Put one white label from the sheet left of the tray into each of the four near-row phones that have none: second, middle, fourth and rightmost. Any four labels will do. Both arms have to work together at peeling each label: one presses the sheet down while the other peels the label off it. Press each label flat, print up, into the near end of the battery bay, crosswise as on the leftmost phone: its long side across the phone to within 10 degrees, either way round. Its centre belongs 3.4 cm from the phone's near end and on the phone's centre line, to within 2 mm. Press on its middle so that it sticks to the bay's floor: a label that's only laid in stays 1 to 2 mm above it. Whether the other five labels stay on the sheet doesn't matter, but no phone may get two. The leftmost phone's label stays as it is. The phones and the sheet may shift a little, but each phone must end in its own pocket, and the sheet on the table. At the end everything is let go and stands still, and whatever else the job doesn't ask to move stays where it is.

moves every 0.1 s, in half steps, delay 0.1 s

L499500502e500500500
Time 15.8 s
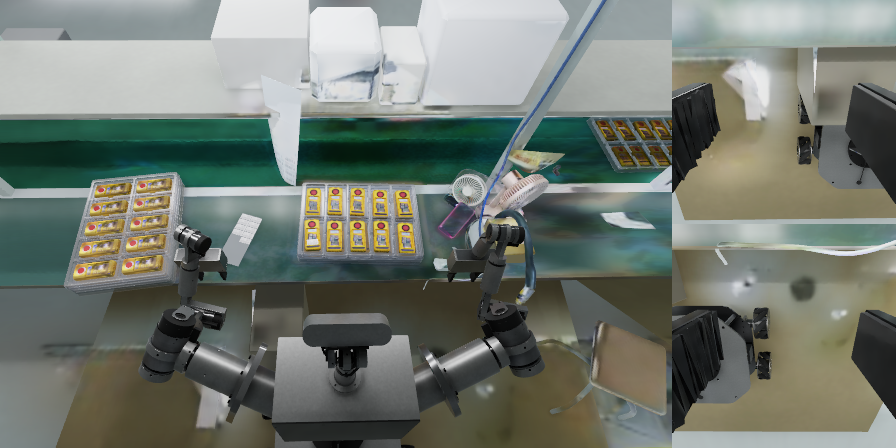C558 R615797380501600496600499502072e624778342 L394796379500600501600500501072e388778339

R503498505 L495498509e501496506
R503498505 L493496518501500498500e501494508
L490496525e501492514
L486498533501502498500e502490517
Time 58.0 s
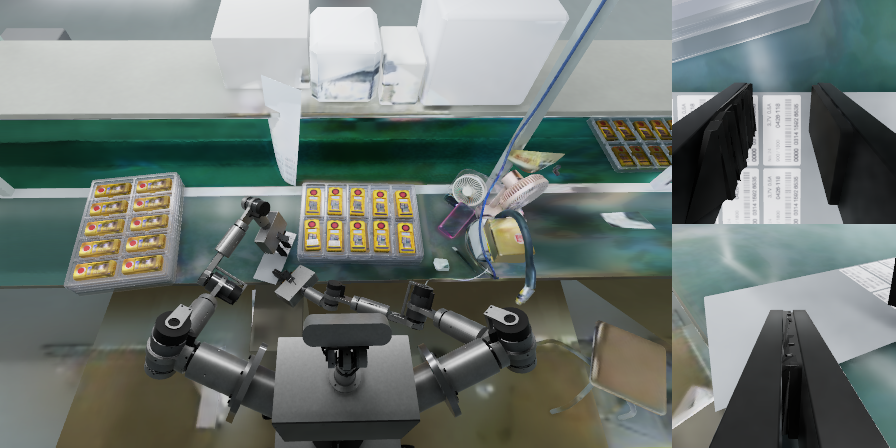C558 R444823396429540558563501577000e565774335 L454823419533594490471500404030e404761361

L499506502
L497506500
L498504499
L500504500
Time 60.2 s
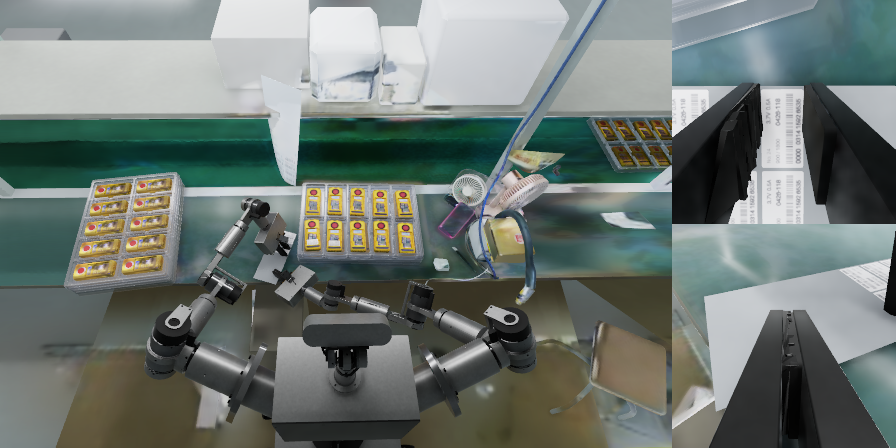C558 R444823396429540558563500577000e565774335 L453826420534594490471500404022e404762361

L500502500500500500495
L500500500500500500505
hold
hold
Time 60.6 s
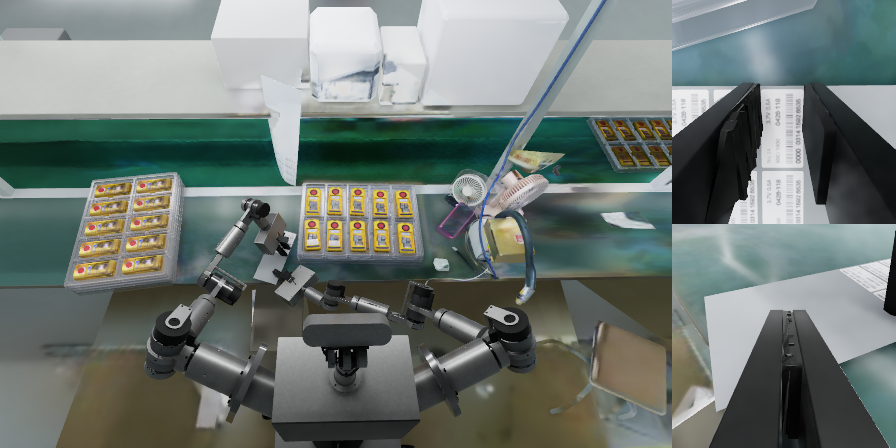C558 R444823396429540558563500577000e565774335 L453826420534594491471501404022e404762361

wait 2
L499490502500500500509
L499478502
L502472501
L500480500
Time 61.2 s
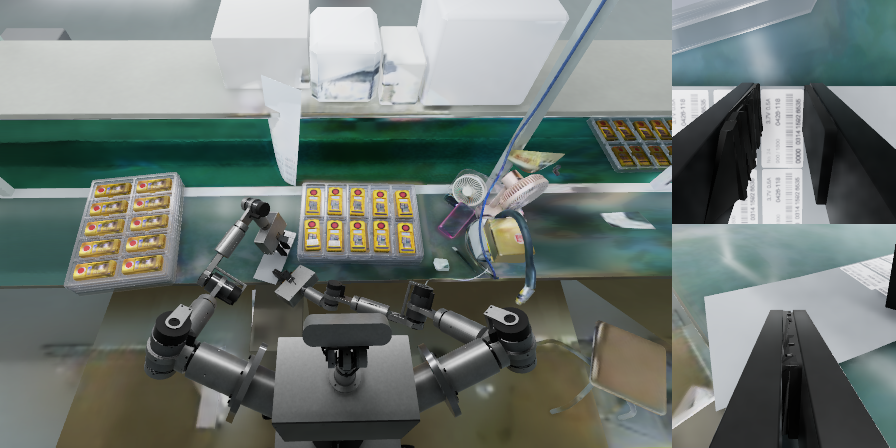C558 R444823396429540558563500577000e565774335 L453824420533594491471501404022e404762361

L500492500
hold
hold
hold
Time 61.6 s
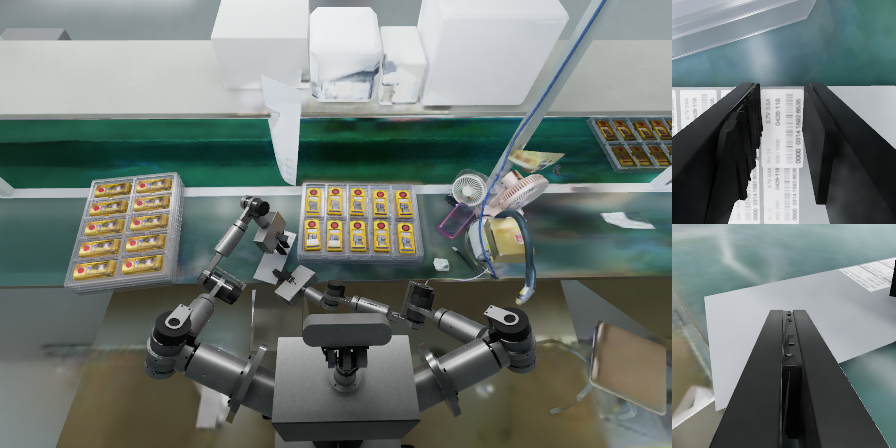C558 R444823396429540558563500577000e565774335 L453822420533594491471501404022e403761362

L502458501e500486510
L503380503e499464527
L502370501e497460529
L502434504e499480514
L499488502
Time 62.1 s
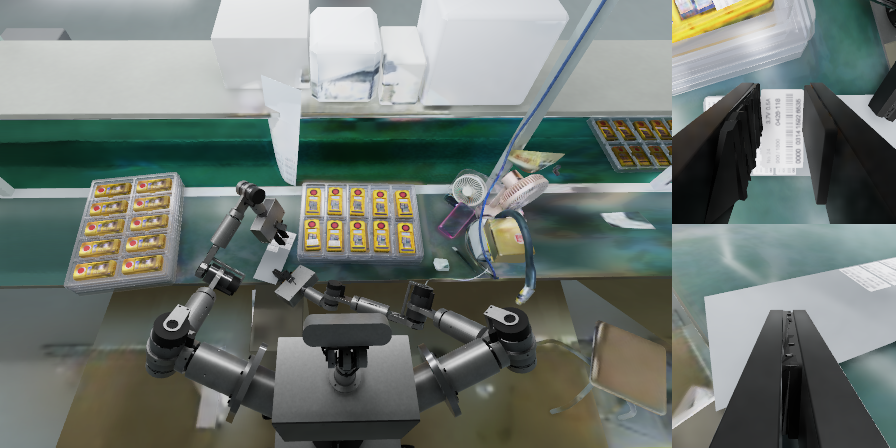C558 R444823396429540558563500577000e565774335 L453802420533594491471501404022e403756365

hold
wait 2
L513500500e506496502
L552500496e523490506
L603500488498498499500e546482509
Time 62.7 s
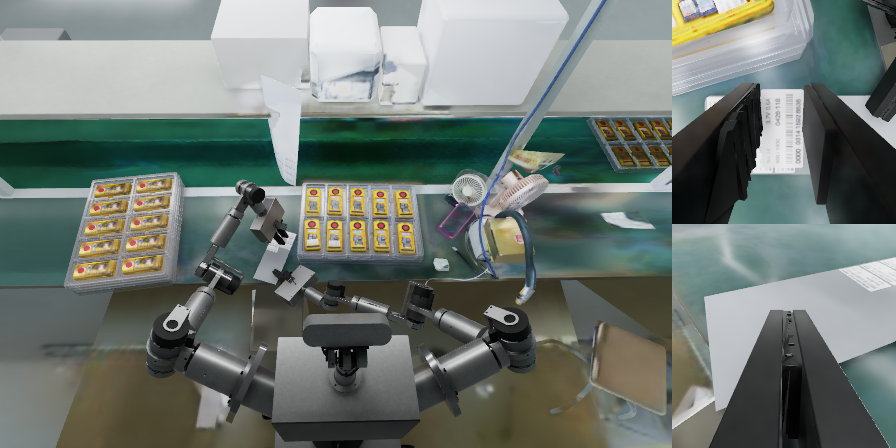C558 R444823396429540558563500577000e565774335 L455802420533594491472501404022e404755366

L641502478496494499500e565474512
L666502464497492500500e579468510
L676500455499492502500e589462505
L672504444497490503500e595456500
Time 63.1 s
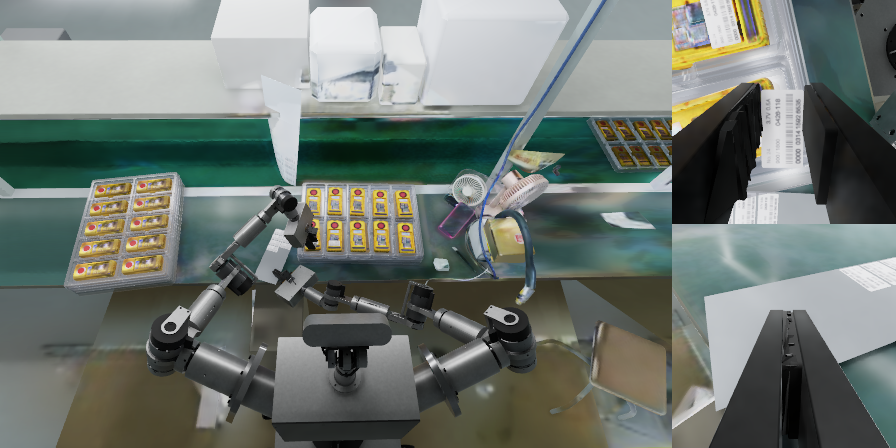C558 R444823396429540558563500577000e565774335 L487802414534594491478499402023e418749367

L664506440499486504500e594454492
L649504443503484503500e589456485
L624502452504484501500e578460481
L597502460504486501500e565466481
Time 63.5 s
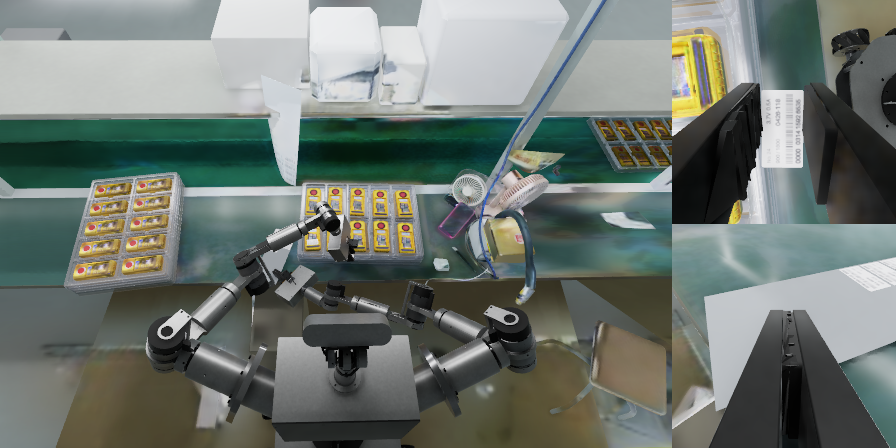C558 R444823396429540558563500577000e565774335 L518803404534594494489498401023e435741366

L571500470504490501500e551474482
L538500485503494500500e530484488
L513500493e511494496
hold
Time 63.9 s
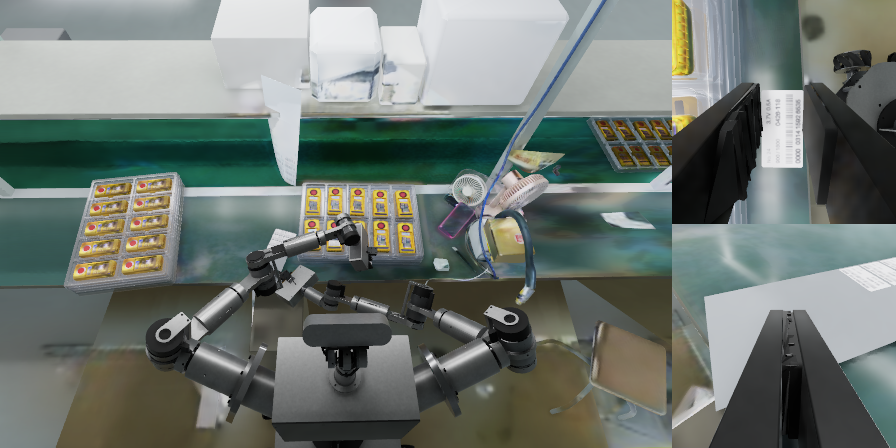C558 R444823396429540558563500577000e565774335 L535803396535594499497500400023e446736363

hold
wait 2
L503512497e505498497
L504540488497502503500e512498492
L501570483496504505500e520498488
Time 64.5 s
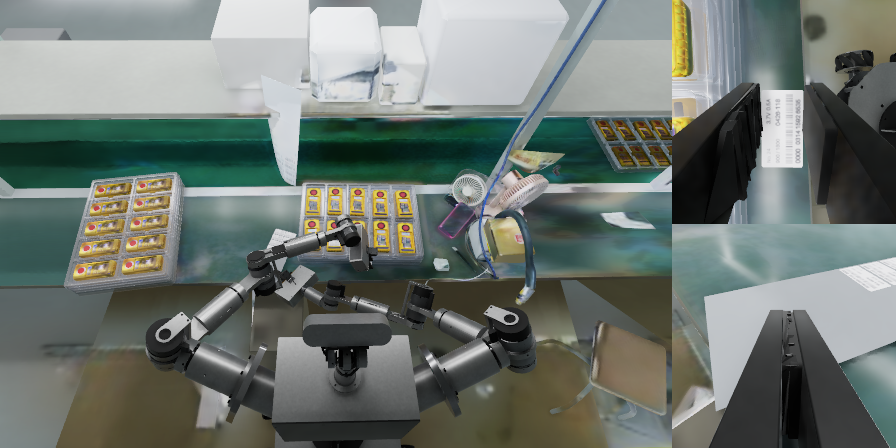C558 R444823396429540558563500577000e565774335 L535805396534594499497500400022e447735362

L499582492e519500487
L496580502500500500500e517502485
L493562515503496500500e513504487
L493536518e509504492
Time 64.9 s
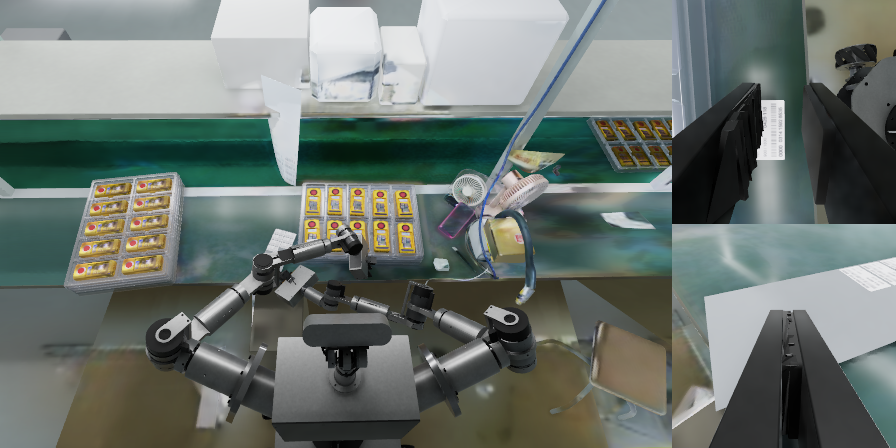C558 R444823396429540558563500577000e565774335 L535821396534594498496499400022e451735360

L497514507e501502498
Le491502505
Le488502508
Le488500508
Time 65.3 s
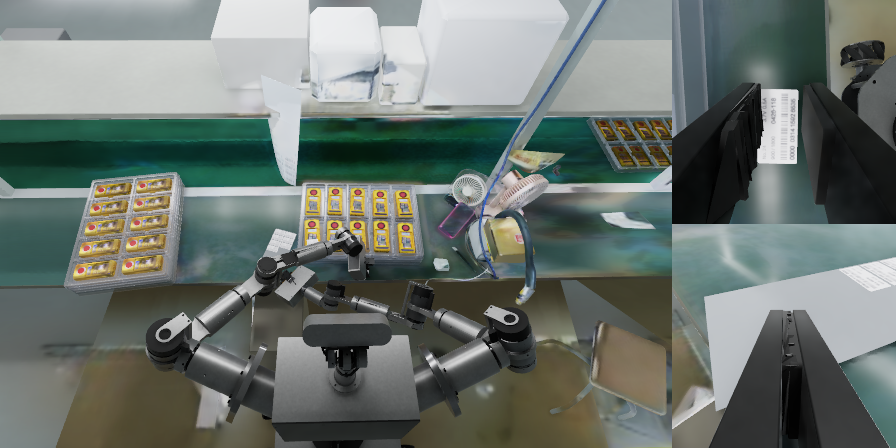C558 R444823396429540558563500577000e565774335 L534825397533594499497500400022e453736358

Le488500508
L500500500501500498514e488500508
L500500500501500498508e488500508
hold
hold
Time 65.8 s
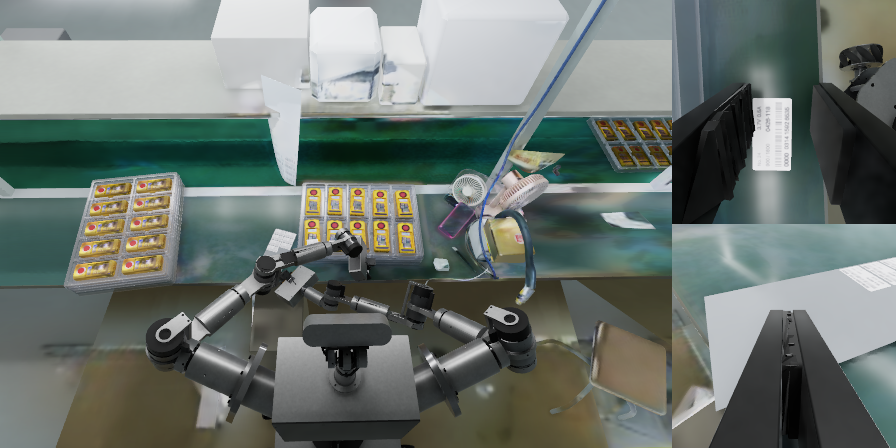C558 R444823396429540558563500577000e565774335 L535824396535594499497500400031e452736359

hold
hold
hold
hold
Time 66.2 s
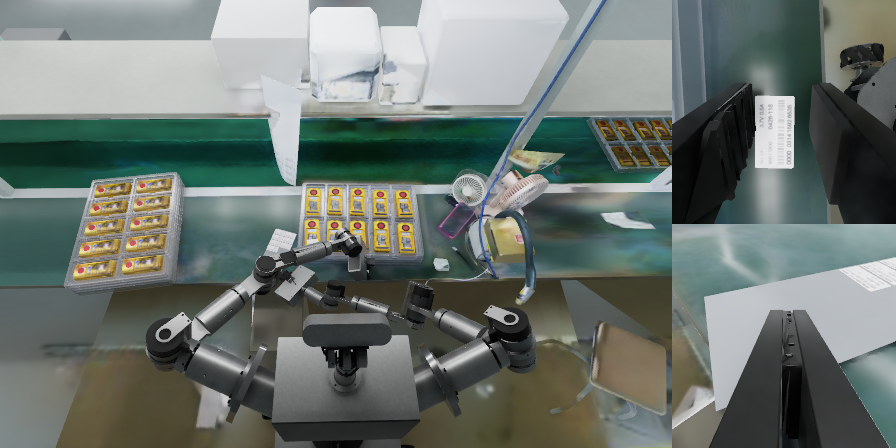C558 R444823396429540558563500577000e565774335 L535824397535594499497500400030e452736359

hold
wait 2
L502474501e493486512
L504414501e475452534
L502370501e465428543
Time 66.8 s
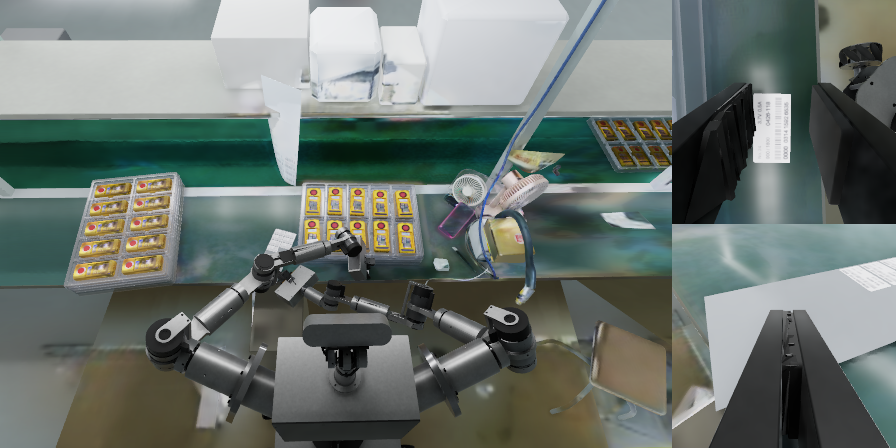C558 R444823396429540558563500577000e565774335 L535823396534594499497500400030e451735360

L500390503e471438533
L499450504e489472514
L500490503
hold
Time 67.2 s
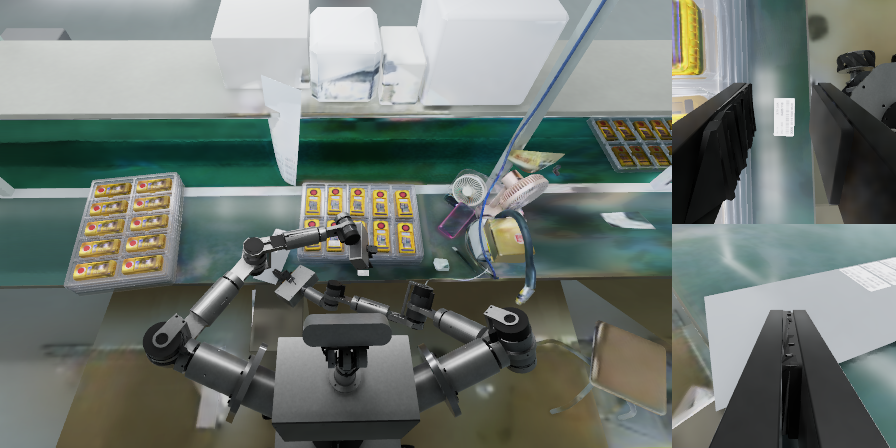C558 R444823396429540558563500577000e565774335 L535802398535594500497501400030e445723367

hold
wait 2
L497500500e496502502
L487496503500504500500e489506504
L477492509498508499500e480512509
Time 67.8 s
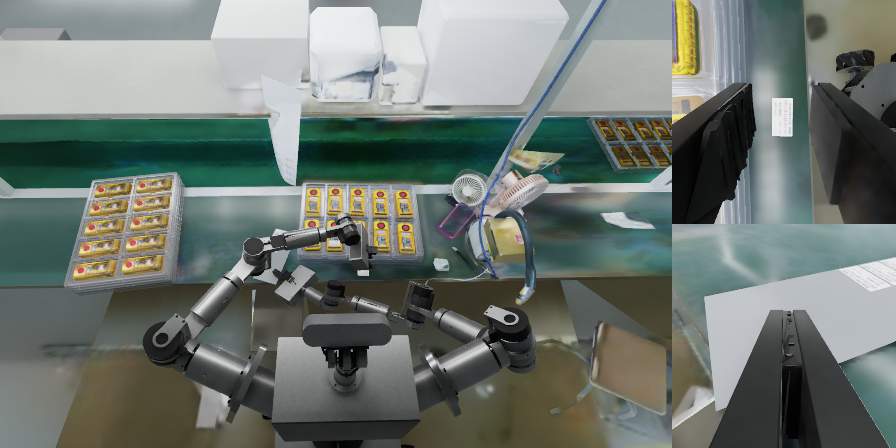C558 R444823396429540558563500577000e565774335 L534803397534594500496501400030e444724367

L466488513498512499500e471518510
L454486519498514499500e463522514
L442484530500514497500e455526515
L431482537500514497500e447532514
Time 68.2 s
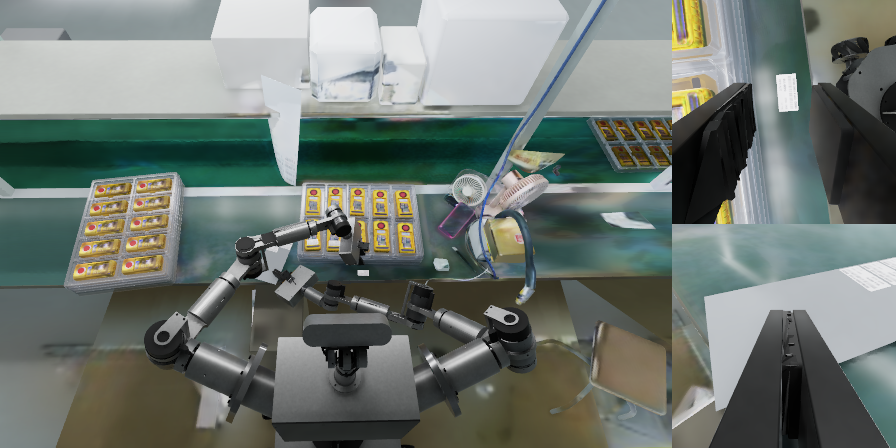C558 R444823396429540558563500577000e565774335 L528800400534594496488500401030e439727369

L418484544500514497500e444536511
L407484548499512494500e438538509
L396486552501508496500e434540505
L385492553503506497500e436540502
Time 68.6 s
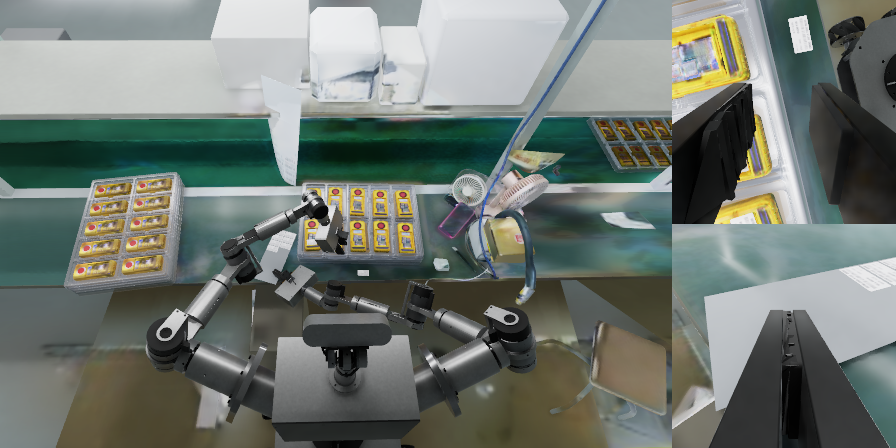C558 R444823396429540558563500577000e565774335 L510797409536593492476501403030e427734372

L379496551503506497500e437538498
L378500542e443534495
L384502537501500498500e448532494
L394504529e455528492
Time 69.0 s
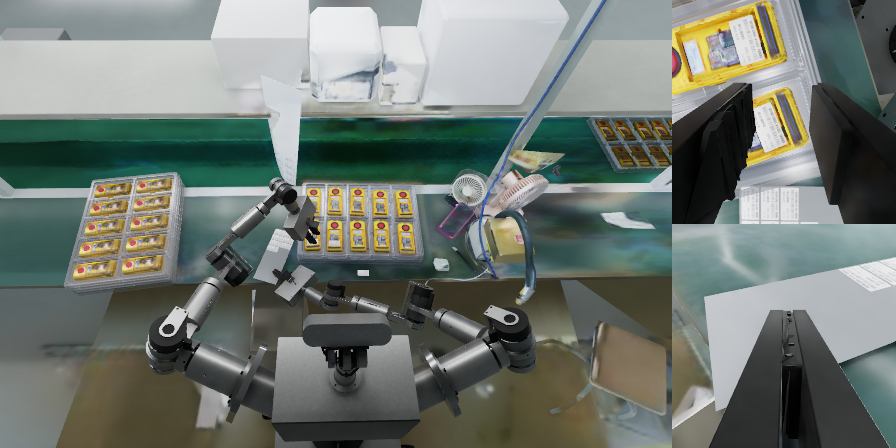C558 R444823396429540558563500577000e565774335 L481796420536593492471503404030e413743371

L410506519e464522491
L432504514502498501500e474516494
L460502508e485506496
L485502503e494502501
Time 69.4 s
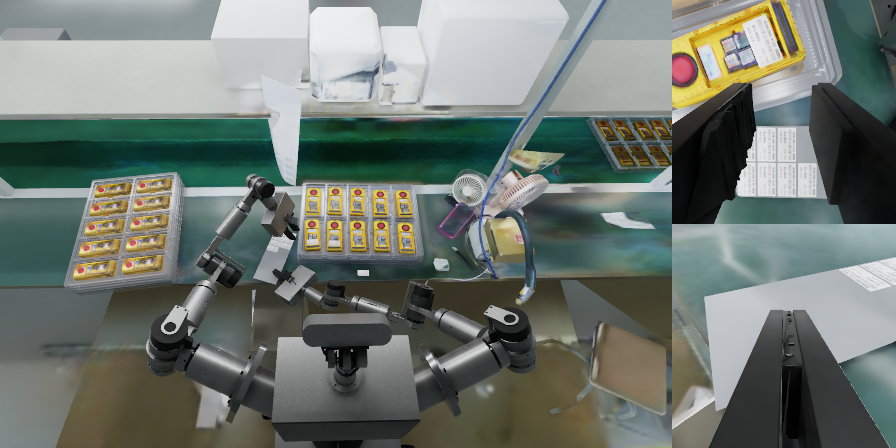C558 R444823396429540558563500577000e565774335 L463797424536593493472503404030e405748370

hold
hold
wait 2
L478530505e495512493
L424600508497500503500e479544475
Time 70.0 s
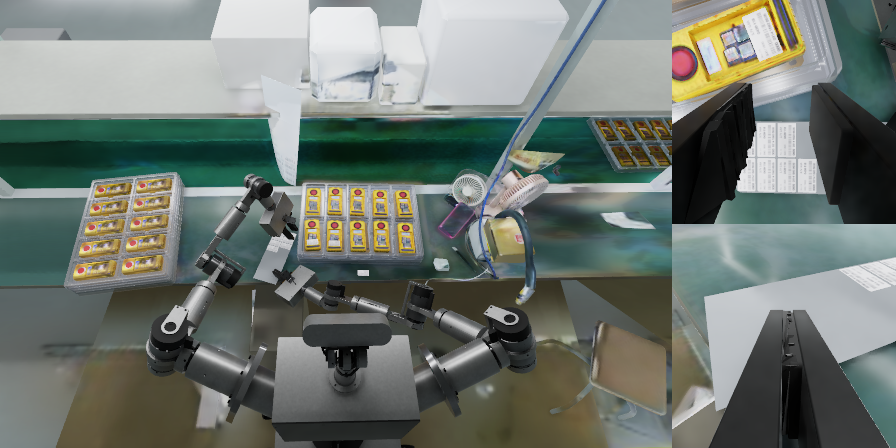C558 R444823396429540558563500577000e565774335 L462798424536593493471504404030e404749369

L381654494493500505500e466566459
L399630482493498505500e469556462
L455556486e485526480
L493510497
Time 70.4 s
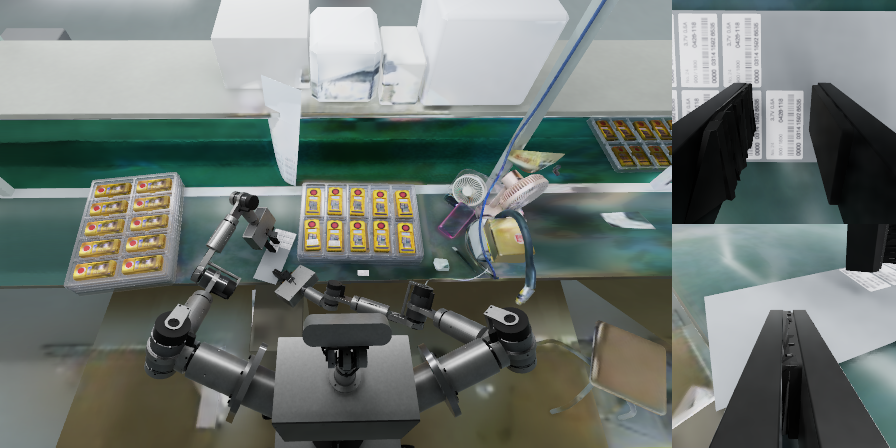C558 R444823396429540558563500577000e565774335 L442823424532594490472500404030e399758363

hold
hold
hold
L502502501
L503506500
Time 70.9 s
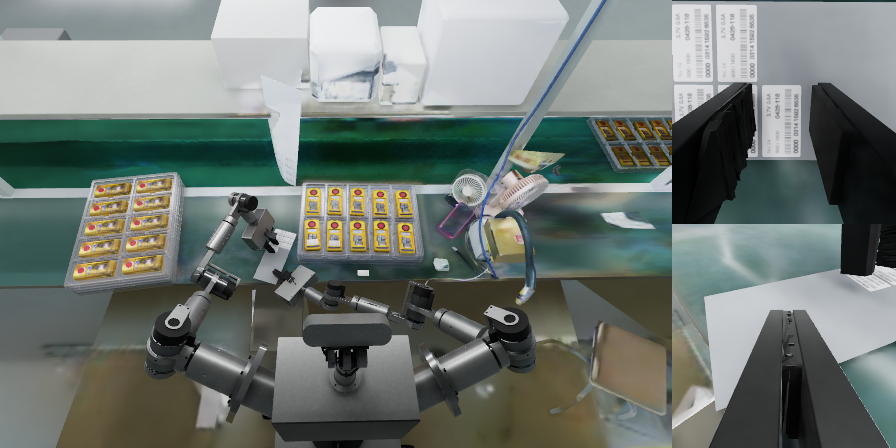C558 R444823396429540558563500577000e565774335 L441824423532594490472500404030e399759362

L501506498
L501506498
L501504498
L500504500
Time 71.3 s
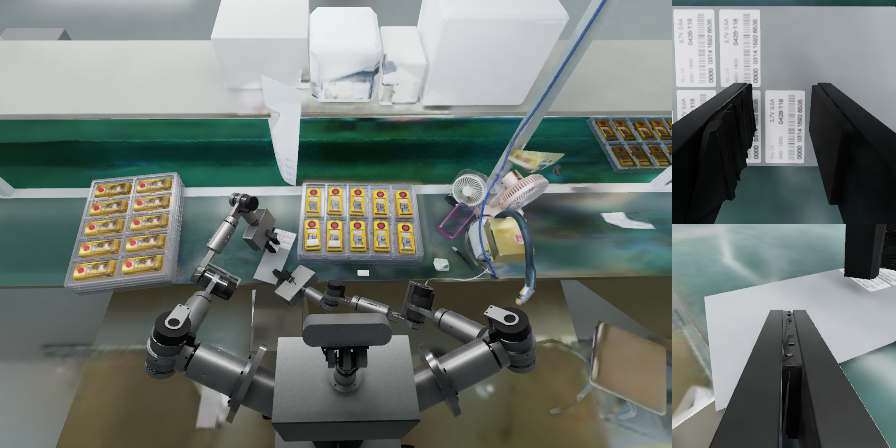C558 R444823396429540558563500577000e565774335 L442824424533594491472500404030e399759362

L500506500
L500506500
L500506500
L500504500
